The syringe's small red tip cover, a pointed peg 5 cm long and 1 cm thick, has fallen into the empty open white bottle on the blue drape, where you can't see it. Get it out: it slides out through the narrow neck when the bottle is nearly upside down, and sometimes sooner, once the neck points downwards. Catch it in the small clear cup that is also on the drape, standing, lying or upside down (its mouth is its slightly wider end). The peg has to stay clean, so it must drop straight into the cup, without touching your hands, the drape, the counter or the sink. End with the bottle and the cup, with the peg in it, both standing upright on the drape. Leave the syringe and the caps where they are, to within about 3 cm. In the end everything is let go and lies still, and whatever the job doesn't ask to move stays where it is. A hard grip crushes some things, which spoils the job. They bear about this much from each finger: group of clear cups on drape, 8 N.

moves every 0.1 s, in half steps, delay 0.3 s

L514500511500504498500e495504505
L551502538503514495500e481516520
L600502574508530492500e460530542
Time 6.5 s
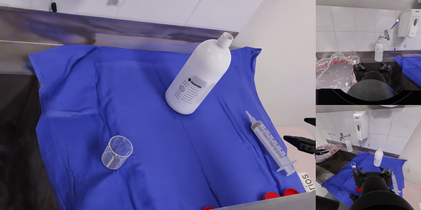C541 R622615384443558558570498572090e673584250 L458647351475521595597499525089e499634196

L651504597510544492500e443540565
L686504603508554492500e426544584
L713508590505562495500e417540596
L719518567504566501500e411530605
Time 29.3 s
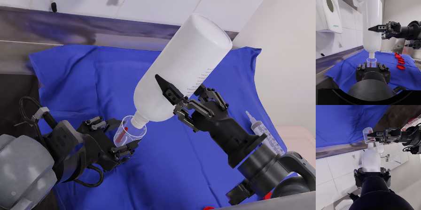C541 R558616394426501567436468430082e677601277 L559651386566526571574500432047e467646257

R516508518482500516490 L500508500
R516504520484500517490 L500508498
R518508520480500518490 L500510500
R516506518482500515490 L500512500
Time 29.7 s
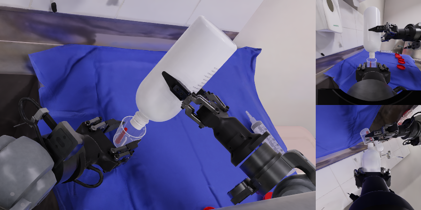C541 R561618397426501567440454435082e676603277 L559652386566526571574500432047e465645258

R516504518484500517490 L500514498
R518504520481500520490 L500514498
R516506518482502516490 L500512498
R515506518482500516490 L498514498e489496502
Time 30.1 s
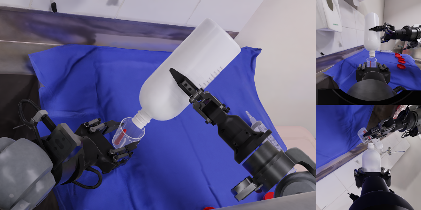C541 R564619401426501567447438442082e676604278 L559654387566525571574500432047e465645258

R516504520481500520490 L500514498e489496502
R516504520484500517490 L498512500
R515504518484500517490 L500510500
R514506520479500520490 L500512500
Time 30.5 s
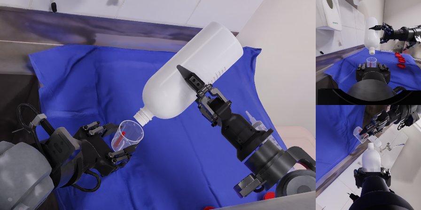C541 R568622404426501567456424452082e675606278 L559656386565526571574500432047e465645258

R513506517484500517490 L500512498
R513506517484500519490 L500512498
R512508519480502524490 L500514498
R511504517485502519490 L500514498
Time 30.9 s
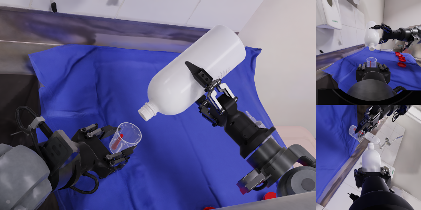C541 R570623408426500568465414462082e674608279 L559658386565525571574500432047e464645258

R509506514485500519490 L500514498
R510506519480502524490 L500514498
R509506516486502517490 L501512496
R507504516485500519490 L503512497
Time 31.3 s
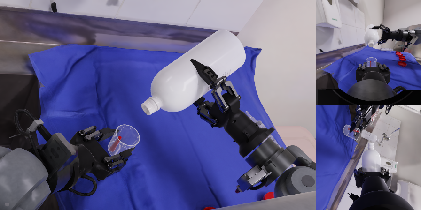C541 R573625411427498568478406474082e673610281 L559659387565525571574500432047e464645257

R510506519480502526490 L502514498
R509504516485502519490 L500514498
R507504514486500517490e496506509 L503512497
R510504519482500525490 L503512497
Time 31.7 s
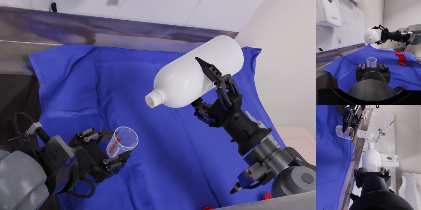C541 R575627415429496570492401487082e672613282 L558662387565526571574500432047e465645257

R507506516486500517490 L503512497
R507506516486502517490 L502512498
R508504518482502525490 L502514498
R507504514487502520490 L502510498
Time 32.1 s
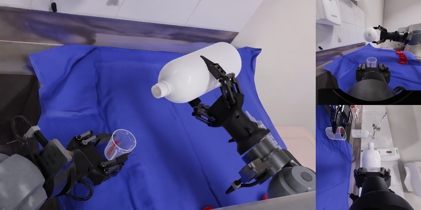C541 R577629418430495571504400497082e671615283 L558663386565526571574500432047e465645257

R509504516485502519490 L503510497
R510504519480500526490 L505510497
R507502516487500520490 L505510497
R507502516488502518490 L505510497
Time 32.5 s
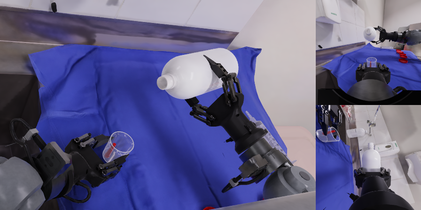C541 R579631422433494574519402510082e669617284 L558665387565526571574500432047e465645257

R508504518482502525490 L502510498
R507502514485500519490 L502510498
R507502516485500519490 L502508498
R508502518482500525490 L505506497
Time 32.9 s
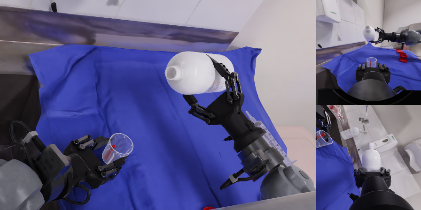C541 R581632425434493575532407519082e668619285 L558667387565526571574500432047e465645257

R507500514488500518490 L505504497
R507502516487502520490 L503502497
R508502520482502525490
R507502516487500520490
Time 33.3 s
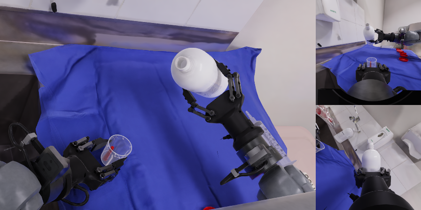C541 R584635429436494577546416531082e667620287 L558668387565526571574500432047e465646257

R507500516487500520490
R510502519482502525490
R507500516488502518490
R507500516488502518490
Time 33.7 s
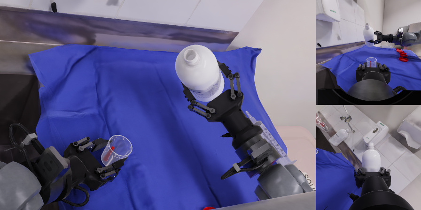C541 R586637432438494579558428539082e666622289 L559668386565526571574500432047e465646257

R510502519482502525490
R509500516487502520490
R509500516487502520490
R510502521482502525490
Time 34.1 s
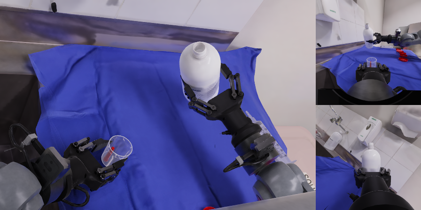C541 R588639436441495581568443547082e665623290 L559668386565526571574500432047e465646256

R507500516488500518490
R507498516489502520490
R512502521484502525490
R509500516487502520490
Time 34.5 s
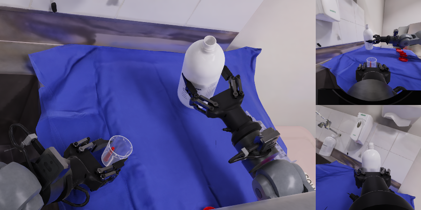C541 R590641439443497582575458551082e664624291 L559668386565526571574500432047e465646256

R510498519488502518490
R510498521482502525490
R510496519489502520490
R510494519490502518490
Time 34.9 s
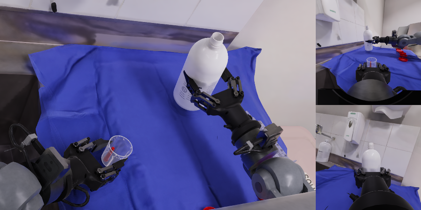C541 R592643442444498583581476554082e663625293 L559668386565526571574500432047e465646256

R514500521485504523490
R511494517490502516490
R508500512498502510490
R506508510498502508490
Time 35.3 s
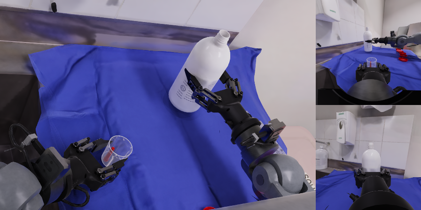C541 R594645445446501584584495554082e661627294 L559668386565526571574500432047e465646256

R503512505
R500508502
R500500502504500501514 L500500500500500500522
R500498502502500500509 L500500500500500500522
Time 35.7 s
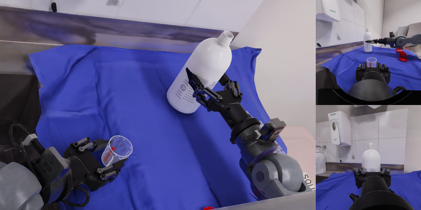C541 R595648447446501584584500554082e660628295 L559668386565526571574500432047e465646256

R500498500500500500507 L500498502500500500516
L497498503
L497496503
L499496504
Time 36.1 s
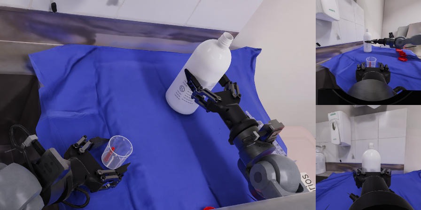C541 R595648447446500584584500554088e659629295 L559669386566526571573500432066e465646256

L499496504
R506500493 L496496499
R509500488 L495494497
R513500480 L492494492
R514500474 L490494488
R514502472 L489494485
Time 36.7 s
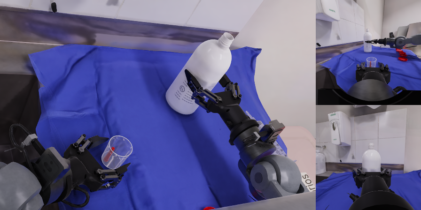C541 R596648446446500584584500554089e660628294 L558668386566526571573500432068e465645256

R513502476 L490494488
R513502476 L490492488
R514502474 L491492486
R515504470 L489490485
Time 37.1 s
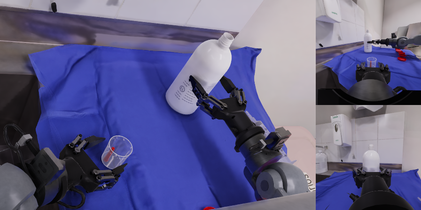C541 R598648442446500584584500554089e661626290 L556667384566526571573500432068e463645254

R516504473 L491492486
R513502478 L492492488
R511494480 L494486490
R511486478 L495478493
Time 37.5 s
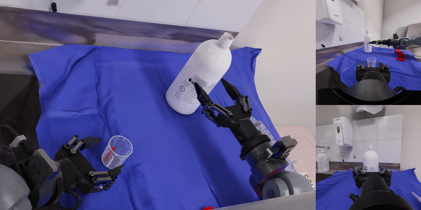C541 R601648437446500584584500554089e663625286 L554665381566526571573500432068e461644252

R513482478 L495472493
R513482478 L495472493
R507490485 L497482495
R502486490 L498486498
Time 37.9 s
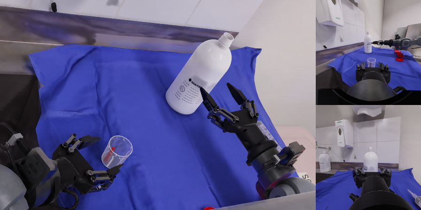C541 R604646434446500584584500554089e664623282 L553662380566526571573500432068e460643251

R501480494 L498488498
R501470494 L498484500
R503476497 L498486500
R500486498 L498490502
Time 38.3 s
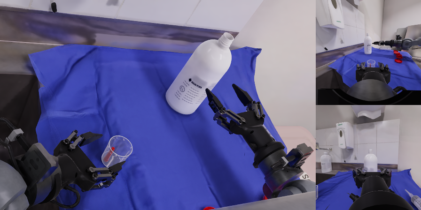C541 R605642431446500584584500554089e665621279 L553658379566526571573500432068e459643250

L498496502
hold
hold
hold
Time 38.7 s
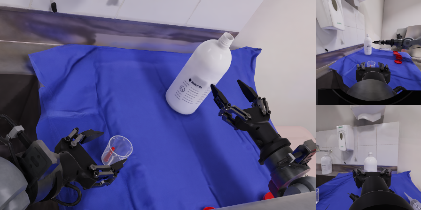C541 R605639431446500584584500554089e666620278 L552657379566526571573500432068e459642250

hold
hold
hold
hold
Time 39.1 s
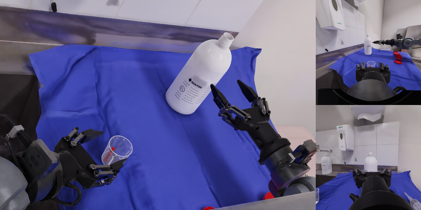C541 R605639431446500584584500554089e666620278 L552657379566526571573500432068e458642250

hold
hold
hold
hold
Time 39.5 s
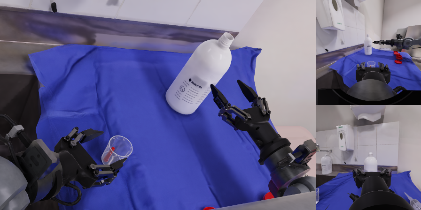C541 R605639431446500584584500554089e666620278 L552657379566526571573500432068e458642250

hold
hold
hold
hold
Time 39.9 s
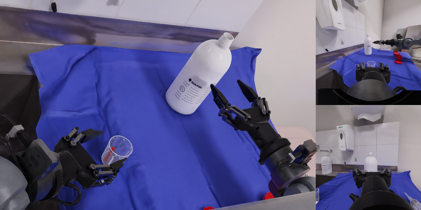C541 R605639431446500584584500554089e666620278 L552657379566526571573500432068e458642250

done
